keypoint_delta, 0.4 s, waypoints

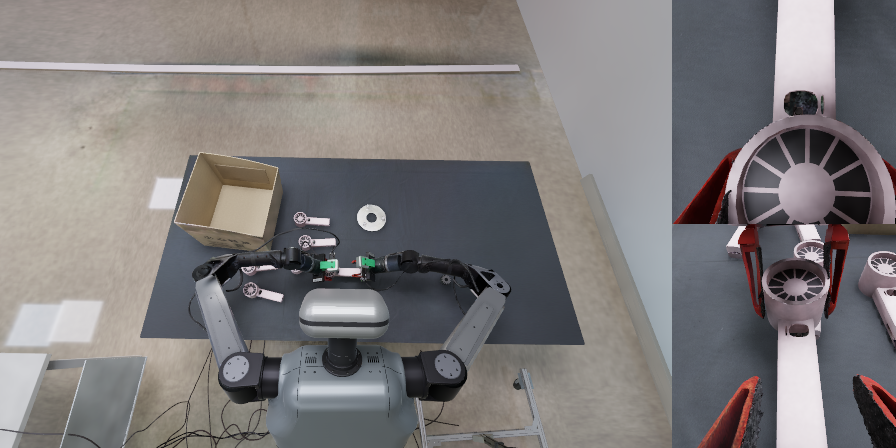R 93 1114 277, -83 56 2, 2 0 100, 49. L -9 1157 277, 57 82 0, 0 0 -100, 57. Camera 1246, 1 92 39, 100 -2 0

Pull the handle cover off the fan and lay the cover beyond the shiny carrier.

R491547500499500503498500494 L500500500500499541499500460
